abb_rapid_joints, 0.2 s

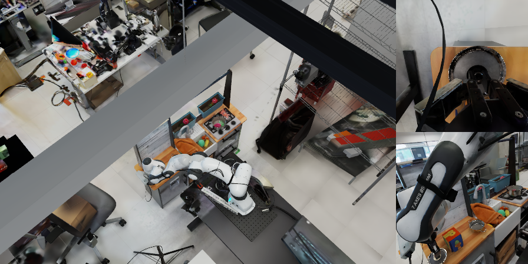R joints 29 75 5 -62 -7 137 124, 617 392 193, -1 1 -100, 100 2 -1, 18. Camera -612 942 3153, 39 -34 -86, -64 -76 1
MoveAbsJ [28.9,75.4,4.6,-62.1,-7.1,137.1,124.4], vmax, fine, tool0;
g_MoveTo 18.1;

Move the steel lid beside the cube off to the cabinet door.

MoveAbsJ [28.8,77.4,4.5,-59.5,-7.3,136.7,123.3], vmax, fine, tool0;
g_MoveTo 0.4;
